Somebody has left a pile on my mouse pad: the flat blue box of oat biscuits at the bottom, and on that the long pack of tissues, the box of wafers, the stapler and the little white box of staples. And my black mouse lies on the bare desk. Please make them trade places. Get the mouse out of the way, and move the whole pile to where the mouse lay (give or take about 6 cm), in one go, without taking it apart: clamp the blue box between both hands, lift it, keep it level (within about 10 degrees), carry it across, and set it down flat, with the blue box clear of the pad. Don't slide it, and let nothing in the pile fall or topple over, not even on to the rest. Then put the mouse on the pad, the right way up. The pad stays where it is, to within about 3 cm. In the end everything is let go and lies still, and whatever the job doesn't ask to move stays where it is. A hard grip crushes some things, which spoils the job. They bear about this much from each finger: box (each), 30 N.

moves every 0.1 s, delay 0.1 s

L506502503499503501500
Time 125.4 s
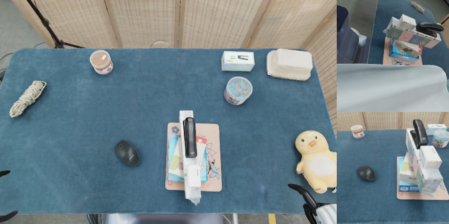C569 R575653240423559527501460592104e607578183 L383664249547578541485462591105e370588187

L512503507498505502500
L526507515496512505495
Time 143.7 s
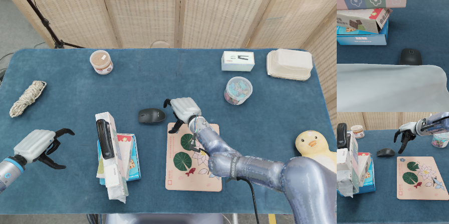C569 R496688314424564485481500598090e558596251 L411679283554584493509503600099e374582212

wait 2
R494501503501500497500
R490503506501500493500
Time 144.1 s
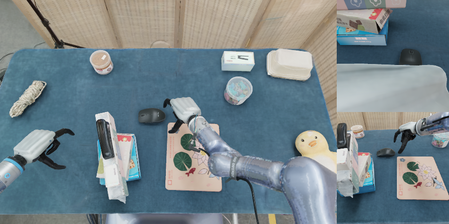C569 R496689315426565485481500598090e556595252 L411679283554584493509503600099e374582212

R475506512503500486500
R466510517504500480500
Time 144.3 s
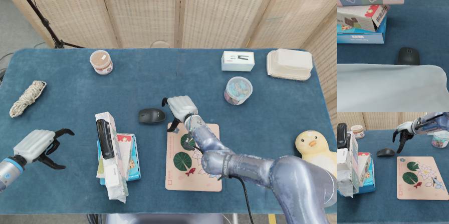C569 R493690318433573487481500598090e546594253 L411679283554584493509503600099e374582212

R462516514503500482500
R468523511502501485500
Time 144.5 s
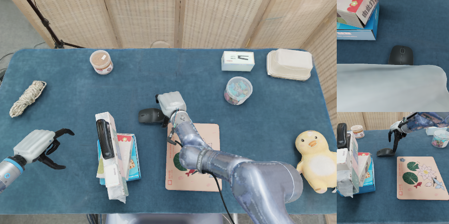C569 R487691321442581489481499598090e535594252 L411679283554584493509503600099e374582212

R481530503500501492500
R489531497
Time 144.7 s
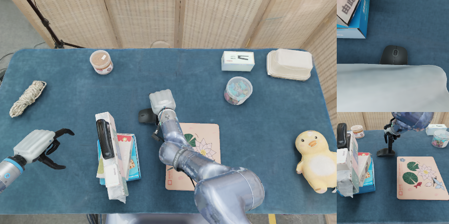C569 R482696324450586491481499598090e523599249 L411679283554584493509503600099e374582212

R500527496
R501520497
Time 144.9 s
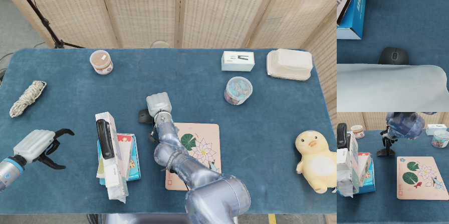C569 R480702324450586491481500598090e520606246 L411679283554584493509503600099e374582212

R501511498500500500460
R501505498500500500460
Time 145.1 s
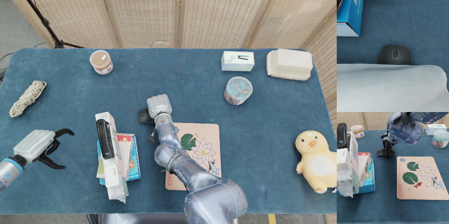C569 R480705323450586491481500598064e520609245 L411679283554584493509503600099e374582212

R501502499500500500474
R501502499499500500482
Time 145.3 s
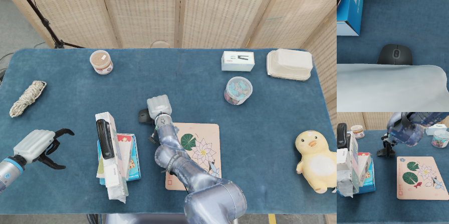C569 R480705323450586491481500598057e520610245 L411679283554584493509503600099e374582212

R501502499499500500482
R501501499500500500482
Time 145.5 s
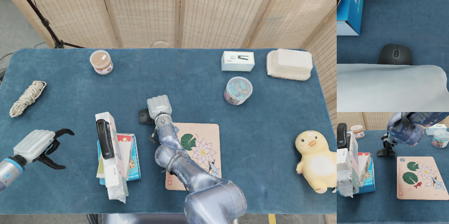C569 R480705323450586491481500598057e520610245 L411679283554584493509503600099e374582212

hold
R501501499
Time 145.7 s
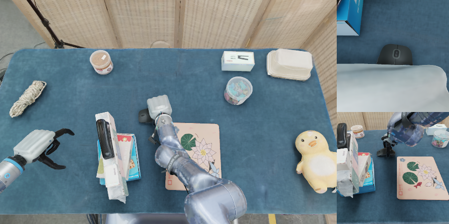C569 R481705323450586491481499598057e520610245 L411679283554584493509503600099e374582212

hold
hold
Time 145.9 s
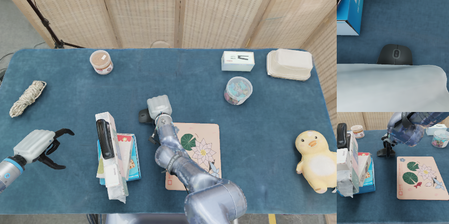C569 R481705323450586491481499598057e521609245 L411679283554584493509503600099e374582212

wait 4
R500494499
R500488499
R505473495
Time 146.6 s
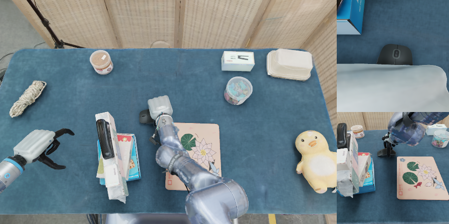C569 R481705321451586489481502598057e521606246 L411679283554584493509503600099e374582212

R512459492
R528467480
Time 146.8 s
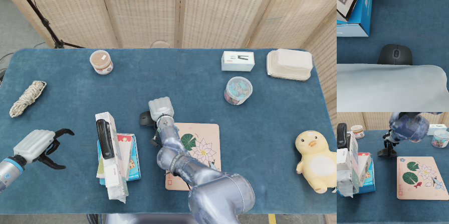C569 R484698318450586488481502598057e524598249 L411679283554584493509503600099e374582212

R541483468503501500490
R549495459
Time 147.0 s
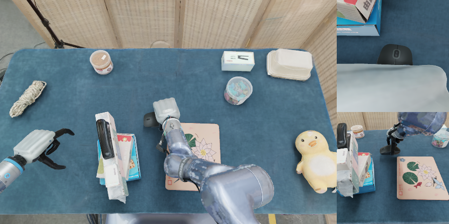C569 R492696310450586489482502598057e529591251 L411679283554584493509503600099e374582212

R548493461
R548493462
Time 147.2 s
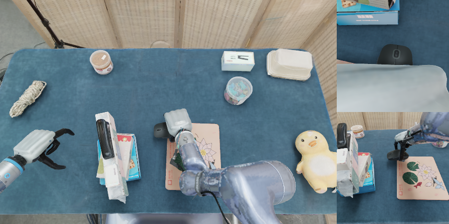C569 R502695301450586489482502598057e536589253 L411679283554584493509503600099e374582212

R548494461502501500490
R542500467
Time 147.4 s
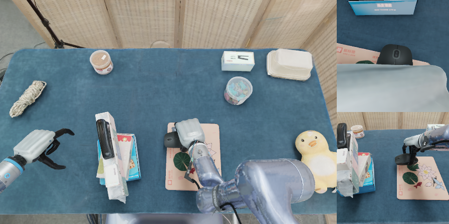C569 R512695291450586490482502598057e543589253 L411679283554584493509503600099e374582212

R535506473
R519517486
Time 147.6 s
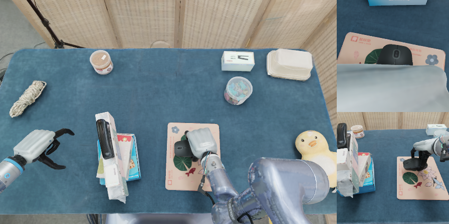C569 R519696285450586491483501599057e547593253 L411679283554584493509503600099e374582212

R506525497
R499519503
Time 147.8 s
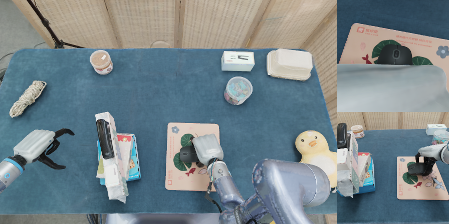C569 R521701284450586491483501599057e549597252 L411679283554584493509503600099e374582212

R499513502
R499506503501501500533
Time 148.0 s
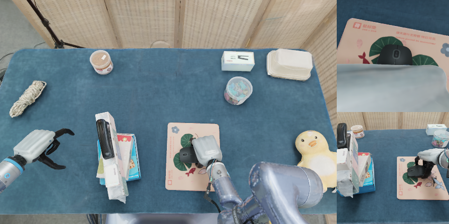C569 R521705284450586491483501599057e549600252 L411679283554584493509503600099e374582212

R499501503501501500533
R500501501500500500523
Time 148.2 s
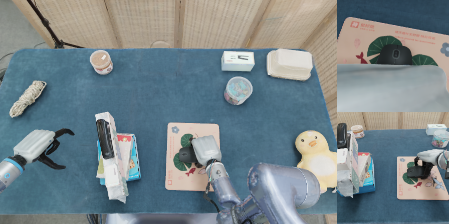C569 R521705284450586492484500599077e549601252 L411679283554584493509503600099e374582212

R500500501500500500506
hold
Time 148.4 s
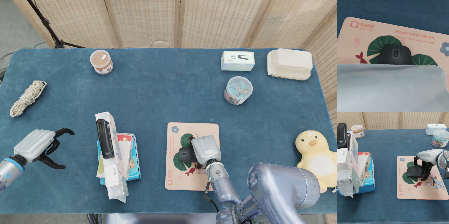C569 R521705284450586492484500599079e549601252 L411679283554584493509503600099e374582212

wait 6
R500495501
R500489501
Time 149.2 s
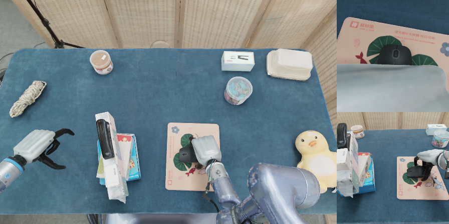C569 R521705284450586491484501599079e549601252 L411679283554584493509503600099e374582212

R500473502
R500461504
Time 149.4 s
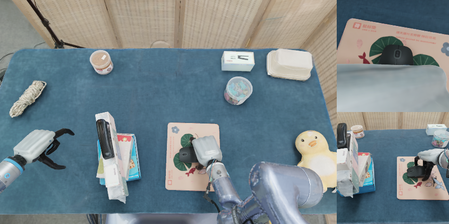C569 R521701283450586490484502599079e550596252 L411679283554584493509503600099e374582212

R511457506502500500511
R521460505502500500511
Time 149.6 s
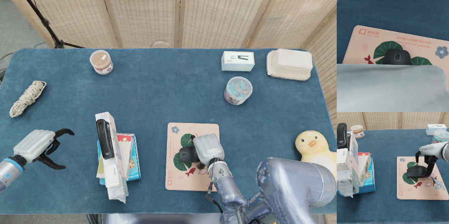C569 R522693283450586490484502599083e552589253 L411679283554584493509503600099e374582212

R530466504502500500515
R532471503501500500512
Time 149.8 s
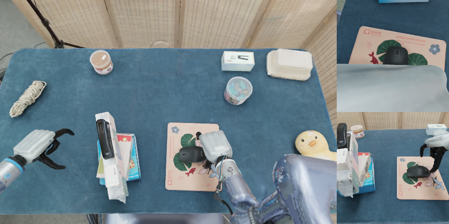C569 R528686284450586491483501599091e556582252 L411679283554584493509503600099e374582212

R526480502501500500510
R515486502501500500507
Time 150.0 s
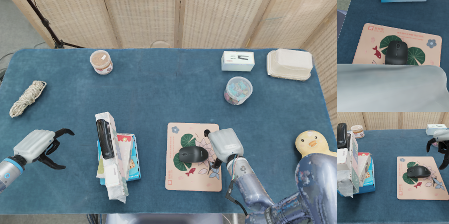C569 R534682284450586491484501599096e561577250 L411679283554584493509503600099e374582212

R506493501501500500505
R502496502
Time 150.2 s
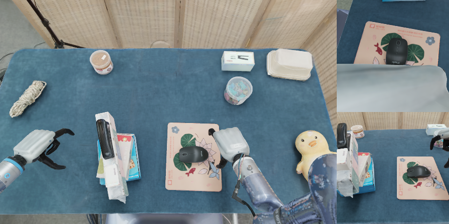C569 R535681284450586491484501599098e562576250 L411679283554584493509503600099e374582212

R500497502
R499498502
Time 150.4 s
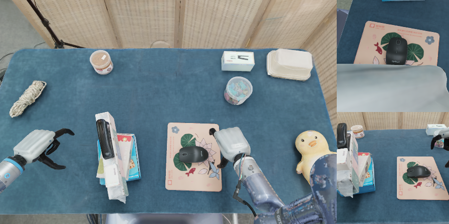C569 R536680284450586491484501599098e562575249 L411679283554584493509503600099e374582212

R499498502
R499498502
R499498501
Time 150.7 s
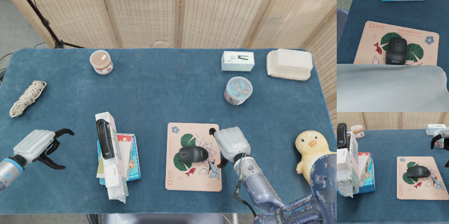C569 R536680284450586492484500599098e562575249 L411679283554584493509503600099e374582212

hold
hold
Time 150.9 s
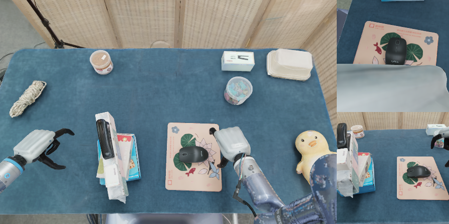C569 R536680284450586492484500599098e562575249 L411679283554584493509503600099e374582212

hold
hold
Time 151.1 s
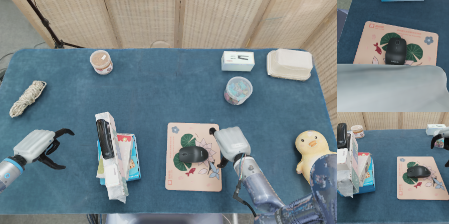C569 R536680284450586492484500599098e562575249 L411679283554584493509503600099e374582212

hold
hold
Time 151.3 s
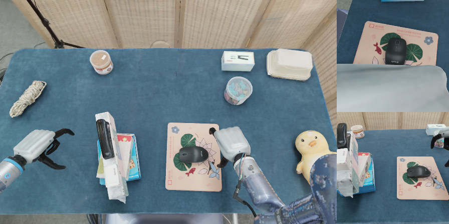C569 R536680284450586492484500599098e562575249 L411679283554584493509503600099e374582212

hold
hold
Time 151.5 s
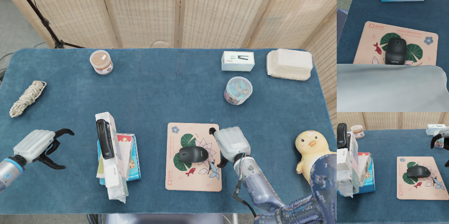C569 R536680284450586492484500599098e562575249 L411679283554584493509503600099e374582212

hold
hold
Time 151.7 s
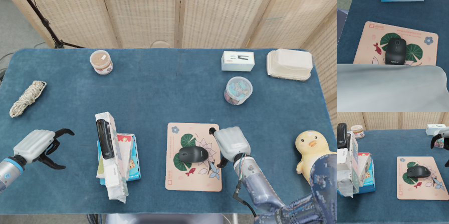C569 R536680284450586492484500599098e562575249 L411679283554584493509503600099e374582212

hold
hold
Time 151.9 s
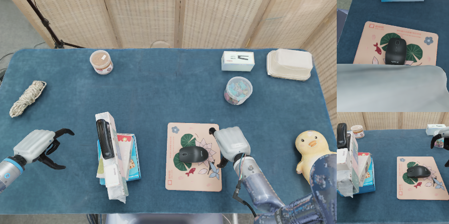C569 R536680284450586492484500599098e562575249 L411679283554584493509503600099e374582212

hold
hold
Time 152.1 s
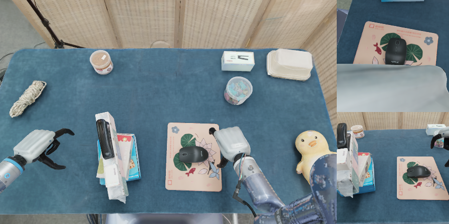C569 R536680284450586492484500599098e562575249 L411679283554584493509503600099e374582212

done
